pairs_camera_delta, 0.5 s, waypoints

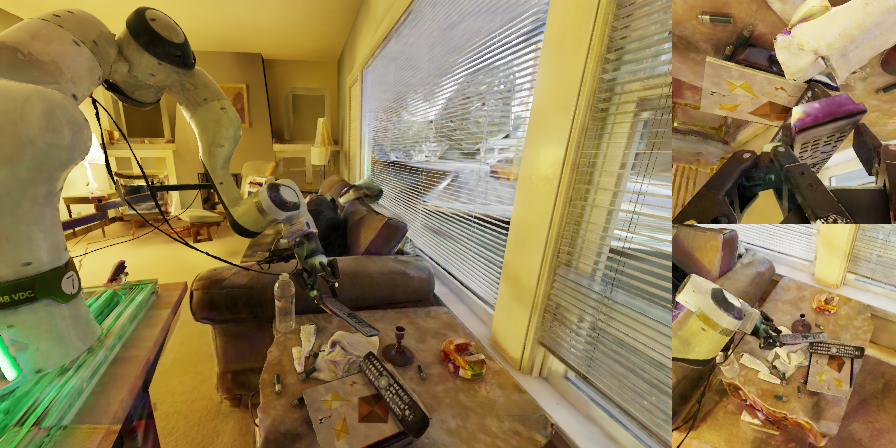R -22 192 711, 39 88 -26, 73 -13 67, 49. Camera 579, 2 -96 -27

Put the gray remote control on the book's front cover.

position x=+32 y=+78 z=-112 rotation rx=+6.7 ry=+19.9 rz=+4.5 grip=-40
